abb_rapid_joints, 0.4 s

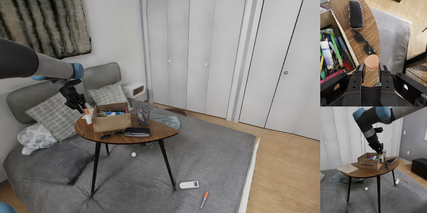R joints -166 -58 75 -94 -120 113, 632 164 179, -6 -54 -84, -100 10 1, 24. Camera -145 -395 572, 90 14 -41, 14 -99 -2
MoveAbsJ [-166.2,-57.8,74.8,-94.4,-120.4,112.7], vmax, fine, tool0;
g_MoveTo 24.1;

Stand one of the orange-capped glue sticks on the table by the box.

MoveAbsJ [-164.6,-53.3,69.8,-91.2,-119.8,118.6], vmax, fine, tool0;
g_MoveTo 0.0;
